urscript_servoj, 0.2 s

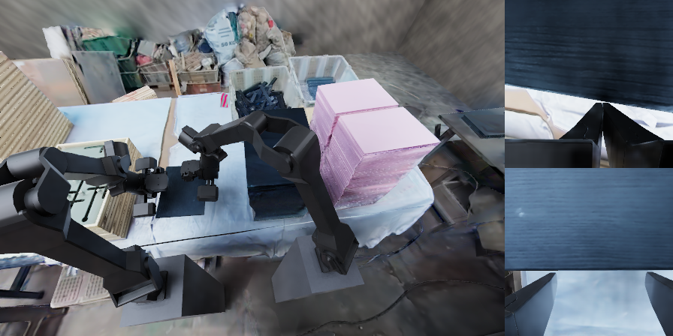R joints 45 126 85 -40 -9 -41, 294 95 170, 1 22 -97, 100 -6 -1, 60. L joints 14 95 39 -18 11 104, 298 270 173, 32 -12 -94, -95 1 -32, 0. Camera -80 -8 766, 58 -9 -81, -14 -99 0
servoj([0.7793, 2.1935, 1.4855, -0.6972, -0.1541, -0.7173]) # right
rq_move(77) # right
servoj([0.2428, 1.6592, 0.6860, -0.3083, 0.2003, 1.8184]) # left
rq_move(255) # left

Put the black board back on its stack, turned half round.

servoj([0.7945, 2.1621, 1.4990, -0.7175, -0.1626, -0.6854]) # right
rq_move(76) # right
servoj([0.2364, 1.6374, 0.7112, -0.3614, 0.2336, 1.8554]) # left
